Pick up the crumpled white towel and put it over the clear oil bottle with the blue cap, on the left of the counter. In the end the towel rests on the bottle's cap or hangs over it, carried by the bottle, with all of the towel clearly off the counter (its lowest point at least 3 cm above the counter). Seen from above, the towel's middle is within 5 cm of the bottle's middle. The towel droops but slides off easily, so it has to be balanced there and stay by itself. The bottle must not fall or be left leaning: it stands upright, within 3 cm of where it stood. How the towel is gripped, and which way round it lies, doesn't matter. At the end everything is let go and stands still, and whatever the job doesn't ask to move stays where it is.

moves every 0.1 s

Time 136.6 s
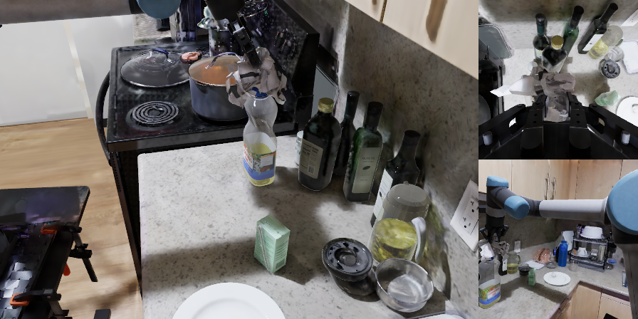C537 R506592464547588489506484401026

hold
hold
hold
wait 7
R500502500500500500514
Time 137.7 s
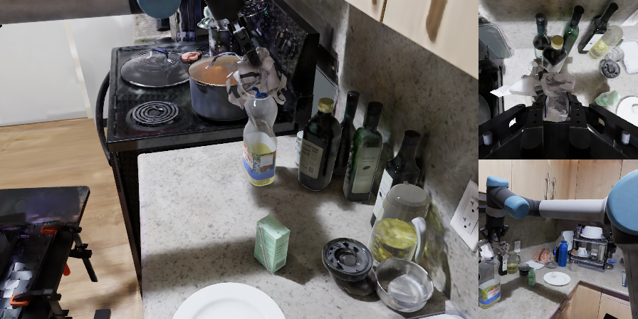C537 R506592464546588489506484401026

R500502500
R500503499500500500506
R500502499
R500502498
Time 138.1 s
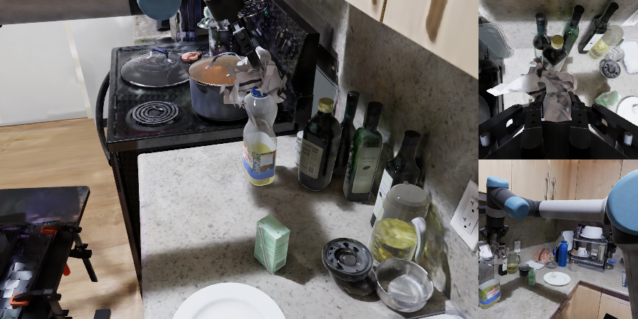C537 R506593464547588489506484401032

R500501498500500500504
R500502498500500500508
R500501499500500500507
R500501499
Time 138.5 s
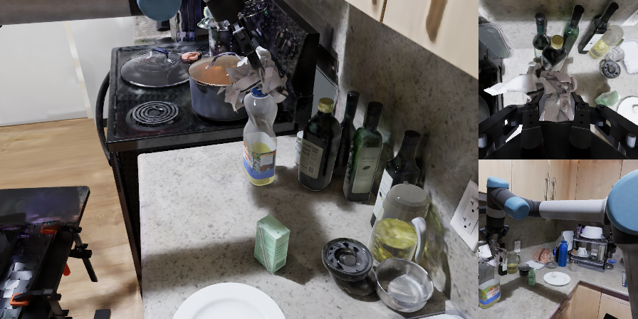C537 R506593463547588489506484401039

R499501499
R499501499
hold
hold
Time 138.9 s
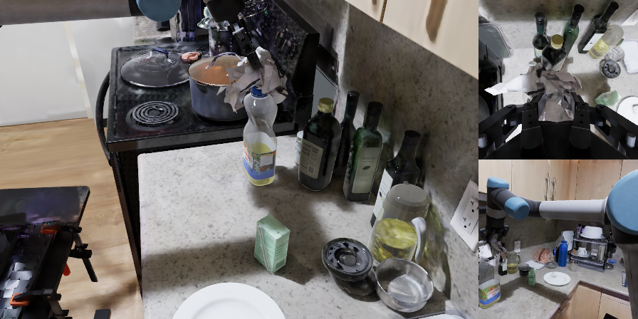C537 R506593463547588489506484401039

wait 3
R500500499
hold
R500500498500500500508
R500500499500500500508
R500500498500500500512
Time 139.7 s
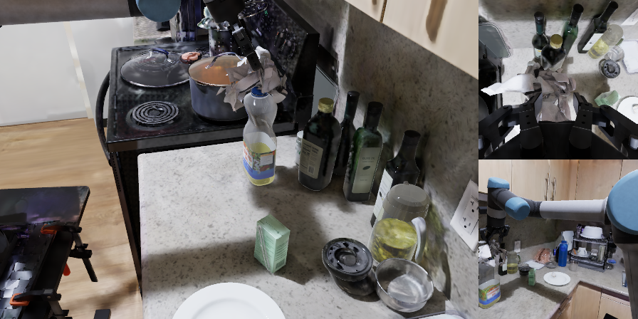C537 R506594463546588489506484401047

R500500499500500500505
R500500499500500500506
hold
hold
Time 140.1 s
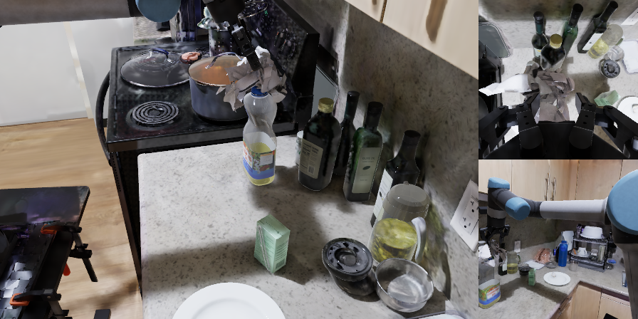C537 R506594462546588489506484401053

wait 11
R500499499
hold
R500499498
R500499498
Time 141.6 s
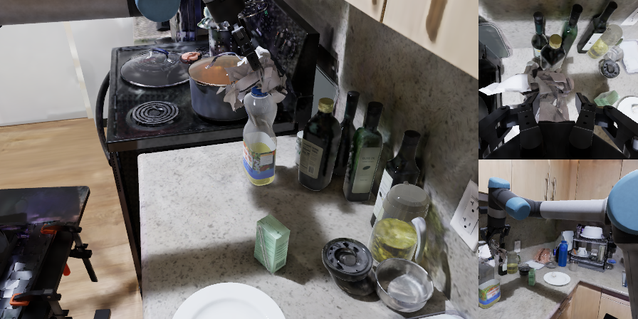C537 R506593462546588489506484401053

R500498498
R500498498
R500498499
hold
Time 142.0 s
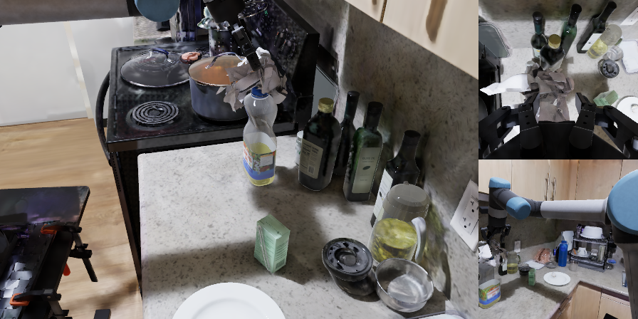C537 R506593461546588489506484401053

hold
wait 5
R500498500
R500498500
R499497500
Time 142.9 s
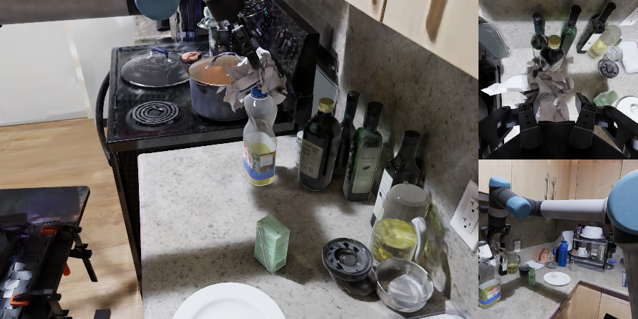C537 R506592461546588489506484401053

R499497500
R499497500500500500507
R500499500500500500507
R500500500500500500506
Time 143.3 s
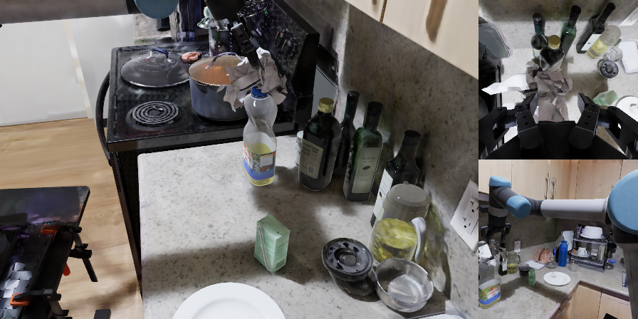C537 R506592461546588489506484401060

hold
hold
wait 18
R500499500500500500505
R499498500500500500505
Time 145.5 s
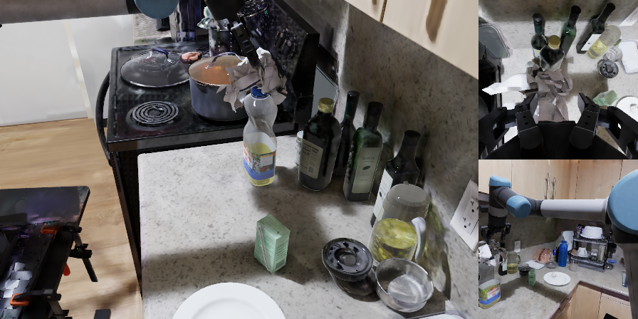C537 R506592461546588489506484401062

R499498500500500500508
R499497500
R500498500500500500505
hold
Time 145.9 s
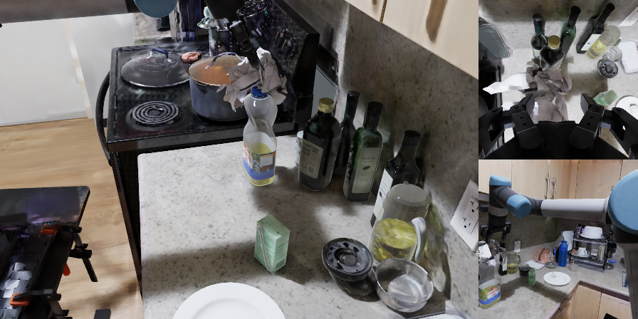C537 R506591461546588489506484401069

hold
hold
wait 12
R494490500
R489480500
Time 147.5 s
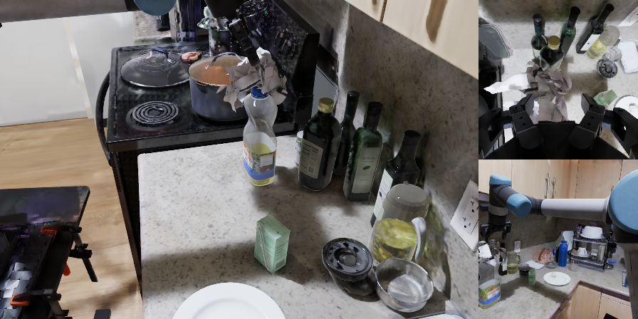C537 R505590461546588489506484401070

R478468499
R470463498
R471472498
R478485498
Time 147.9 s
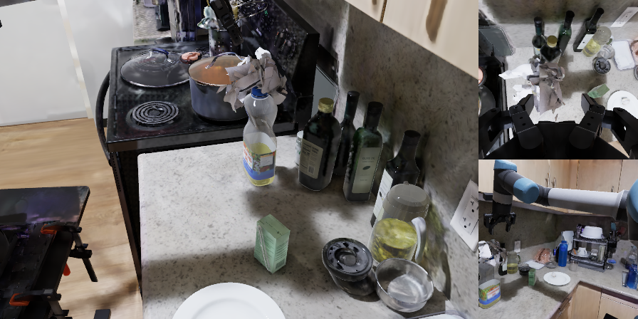C537 R496579460546588489506484401070

R484495499
R483496499
R483496499
R482497499
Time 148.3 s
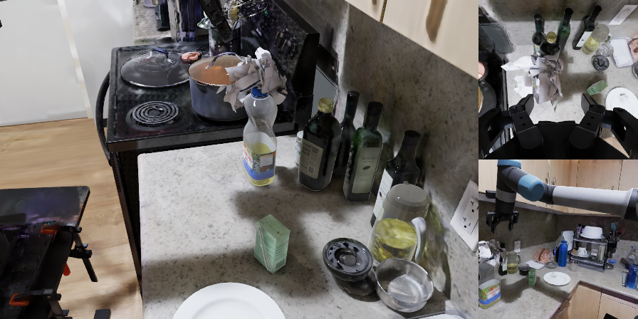C537 R491577459546588489506484401070

R486498499
R486498499
R485498499
R482498499
